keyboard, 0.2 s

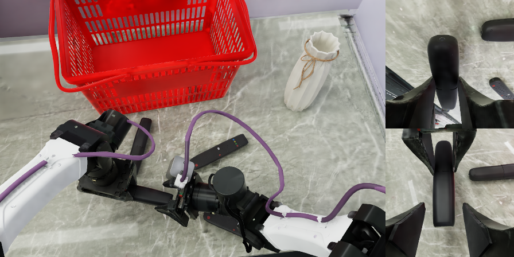R -69 771 216, -93 28 24, 26 5 96, 54. L -150 785 233, 0 100 0, 24 0 97, 33. Camera 870, 0 90 44, 100 0 0

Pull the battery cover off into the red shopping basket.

L> a1 j1 x33
